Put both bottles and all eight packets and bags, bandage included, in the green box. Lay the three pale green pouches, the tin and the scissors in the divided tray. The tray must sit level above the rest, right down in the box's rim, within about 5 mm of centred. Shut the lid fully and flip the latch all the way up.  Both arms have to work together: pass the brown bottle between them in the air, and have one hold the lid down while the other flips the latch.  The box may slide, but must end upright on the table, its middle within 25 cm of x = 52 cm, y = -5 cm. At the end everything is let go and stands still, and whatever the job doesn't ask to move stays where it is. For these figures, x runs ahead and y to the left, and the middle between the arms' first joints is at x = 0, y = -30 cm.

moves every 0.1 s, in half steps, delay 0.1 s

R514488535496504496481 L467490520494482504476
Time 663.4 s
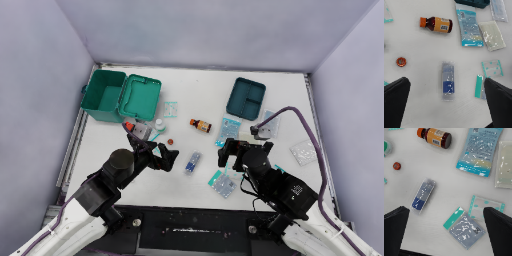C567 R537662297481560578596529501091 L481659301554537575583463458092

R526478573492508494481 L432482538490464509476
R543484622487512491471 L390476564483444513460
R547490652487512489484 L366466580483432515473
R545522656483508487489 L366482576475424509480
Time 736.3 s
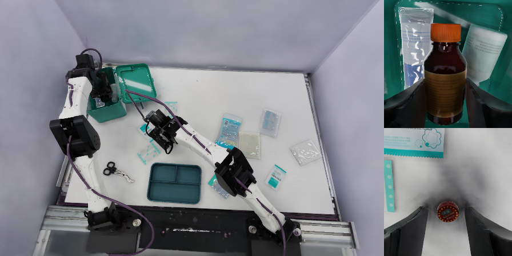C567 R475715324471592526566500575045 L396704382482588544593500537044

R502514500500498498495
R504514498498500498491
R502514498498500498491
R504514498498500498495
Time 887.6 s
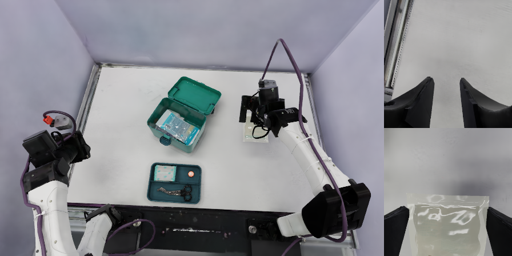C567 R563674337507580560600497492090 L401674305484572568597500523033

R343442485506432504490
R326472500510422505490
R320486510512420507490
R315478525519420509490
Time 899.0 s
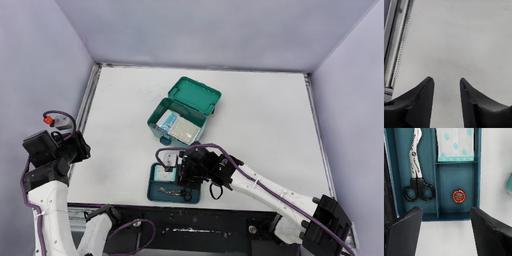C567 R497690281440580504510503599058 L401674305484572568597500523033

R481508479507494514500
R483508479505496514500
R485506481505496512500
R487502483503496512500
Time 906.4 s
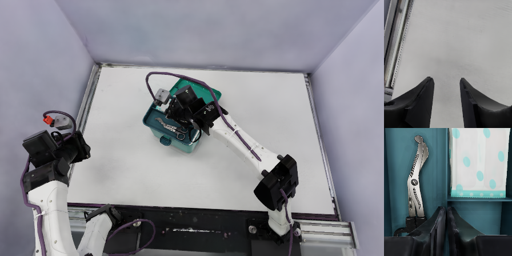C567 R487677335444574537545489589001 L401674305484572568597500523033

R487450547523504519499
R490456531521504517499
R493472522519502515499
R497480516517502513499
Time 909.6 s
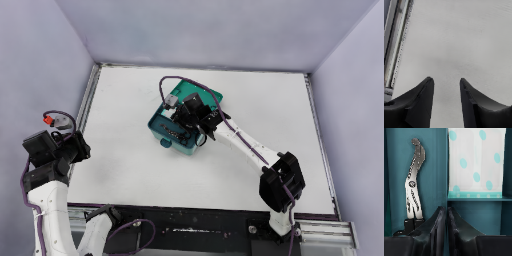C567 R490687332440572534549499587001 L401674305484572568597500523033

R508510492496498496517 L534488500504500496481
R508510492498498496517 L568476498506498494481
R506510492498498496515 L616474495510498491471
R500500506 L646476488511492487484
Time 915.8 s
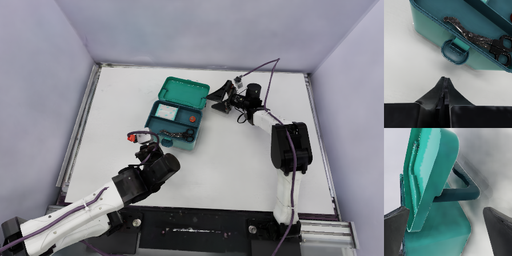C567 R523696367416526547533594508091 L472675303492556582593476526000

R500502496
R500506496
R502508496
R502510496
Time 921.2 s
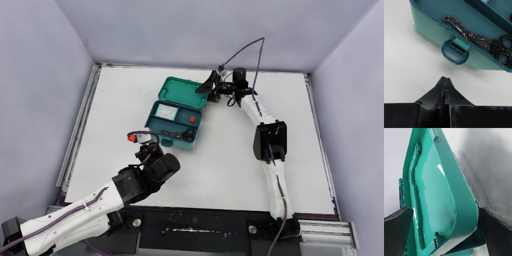C567 R510697377407526526530594514067 L472675303492556582593476526000

R500484498500498500460
R500484498500500500460
R500486498500500500466
R500498494506496500473
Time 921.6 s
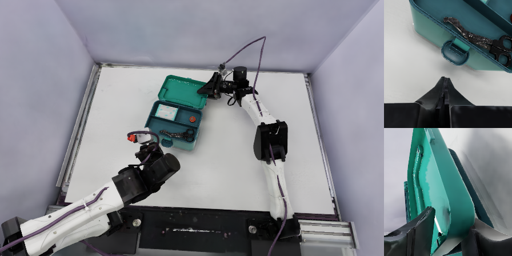C567 R511695378407526528530595511026 L472675303492556582593476526000

R499510490504494500476
R515514483504500500476
R531514476504506500476
R544512471504514500490
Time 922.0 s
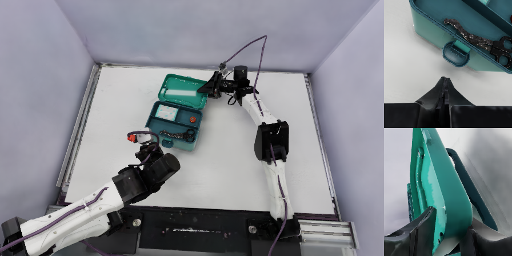C567 R512694376408527529531595508024 L472675303492556582593476526000

R547506479512516499490
R549502485516520499490
R551502489516522499490
R551504487516522499490
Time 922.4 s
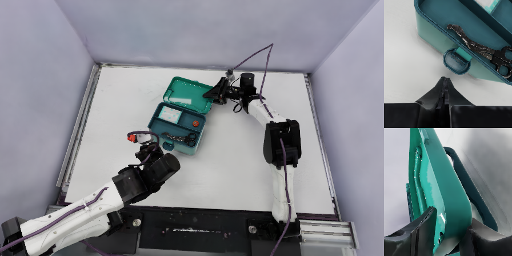C567 R518694372411528536532595504023 L472675303492556582593476526000

R549504487516522499490
R534504496514516499490
R520506503514510499490
R508508508512504497540
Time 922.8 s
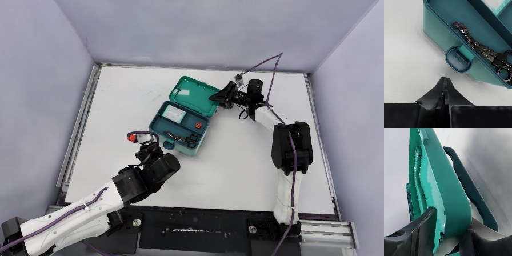C567 R524694369415528545532595502022 L472675303492556582593476526000

R506510508510502497540
R506510508510502497540
R504508508502504500529
R504510506498504502526
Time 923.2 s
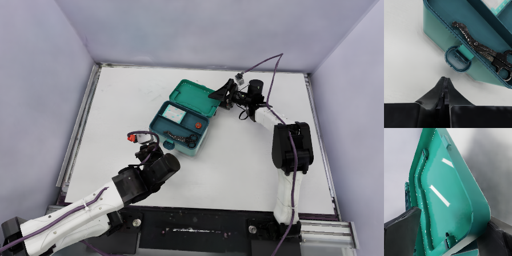C567 R525693369415526546533594509066 L472675303492556582593476526000

R504512504494504502517
R504514502492504500500
R502516500490504501500
R500516500490504501500
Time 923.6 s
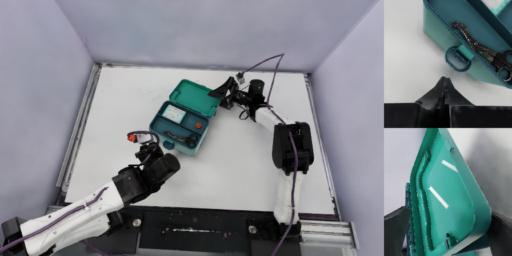C567 R525693370415524547533594512087 L472675303492556582593476526000

R500514500492502500500
R500514500492502500500
R500512498
R500510498
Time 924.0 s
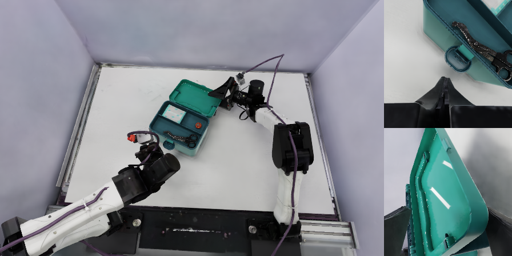C567 R525694370416525547533594509087 L472675303492556582593476526000

R500506498
hold
hold
hold
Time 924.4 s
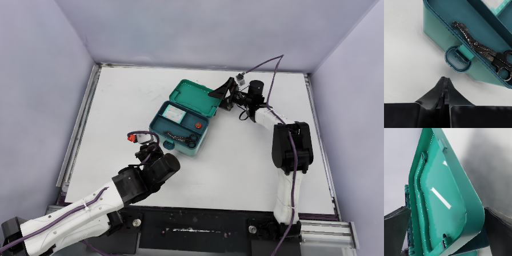C567 R525694370416525548533594507087 L472675303492556582593476526000

hold
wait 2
R500470496516488499500
R502440492528478496500
R505398490552470495500
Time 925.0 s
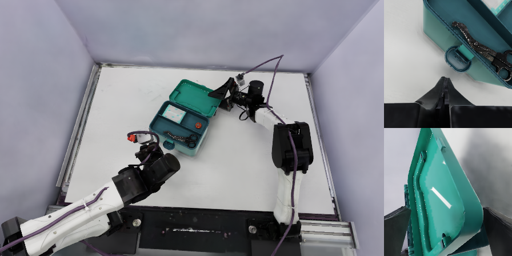C567 R525695369415526547533594507087 L472675303492556582593476526000

R510354491572464496500
R509328483590458497495
R506308472598452496495
R499308454604446494495
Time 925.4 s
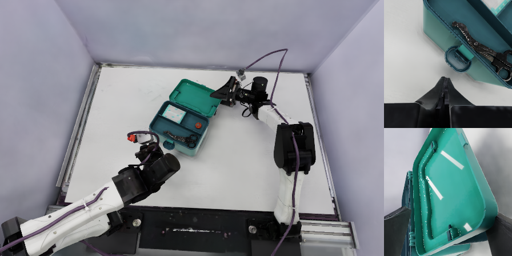C567 R527688368410520540533590530085 L472675303492556582593476526000

R490312438608442494500
R486328423608440494500
R481342409606438494500
R472358395604436494500
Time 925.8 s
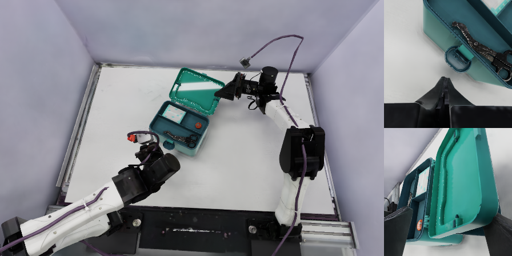C567 R529672364404510527527568568083 L472675303492556582593476526000

R467368384602436494500
R454382366598436492500
R443396349596434490500
R426420324589438483500
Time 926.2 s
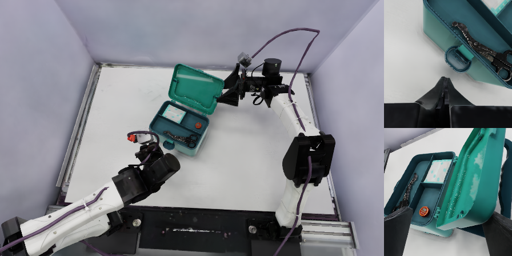C567 R527660355401510509512534593083 L472675303492556582593476526000

R410438297585442475500
R397472278574448464500
R389492270565456454500
R398518294549468449500
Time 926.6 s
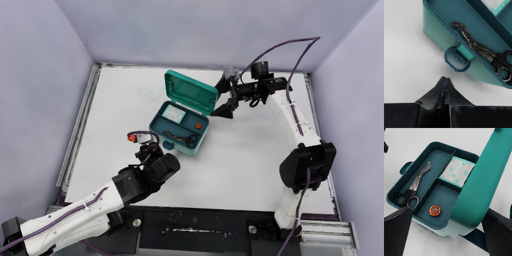C567 R516657335403523493493504600082 L472675303492556582593476526000

R417548349533484448500
R449580417519502451500
R466594460511514453500
R475580481510516463500
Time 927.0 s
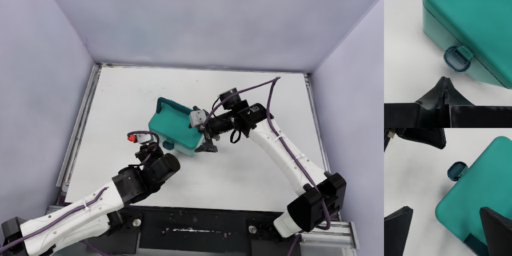C567 R501668306416551483478495597082 L472675303492556582593476526000

R477560487510516471500
R482540497511512485500
R488530505510508495500
R498528500504508496500
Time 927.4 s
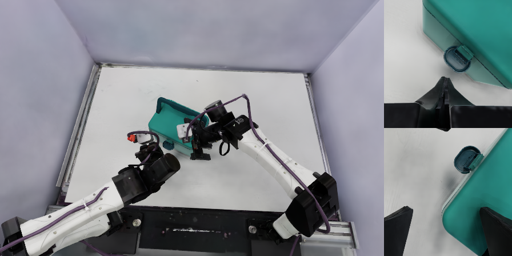C567 R498676305421560490481491598082 L472675303492556582593476526000

R504526496498506494500
R506524492494506492500
R509522487491504490500
R509522487491504490500
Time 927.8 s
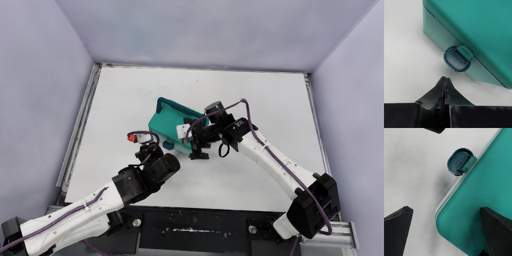C567 R497676306420559492482488598082 L472675303492556582593476526000

R509522485491504490500
R509522485491504490500
R509522485492504492500
R509522485492504492500
R509522485491504490500
R509522485489502491500
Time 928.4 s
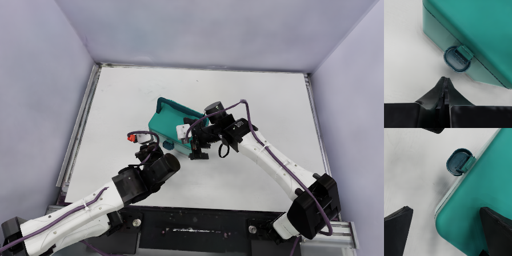C567 R497676307420559493483488598082 L472675303492556582593476526000

R509522485489502491500
R509522485489502491500 L500520502507486478500
R509522485489502491500 L500540504513474453500
R509522485489502491500 L500558506520462433500
R509522485489502491500 L507552512525456420500
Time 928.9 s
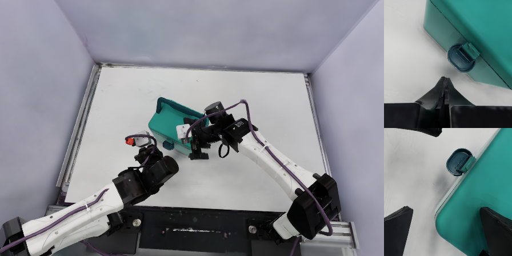C567 R497676307420559493483488598082 L471680302492556582590469530000

R509522485489502491500 L515540521531452410500
R509522485489502491500 L519534525533450406500
R509522485489502491500 L522530527535450404500
R509522485489502491500 L524528527535450404500
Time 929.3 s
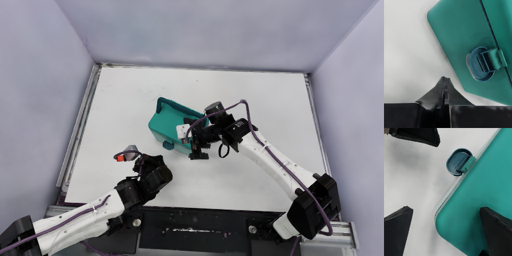C567 R497676307420559493483488598082 L469692302492551586566438543000

R509522485489502491500 L532514542528460424500
R509522485489502491500 L539498558523472445500
R509522485489502491500 L537464556518484461500
R509522485489502491500 L529442544514490473500
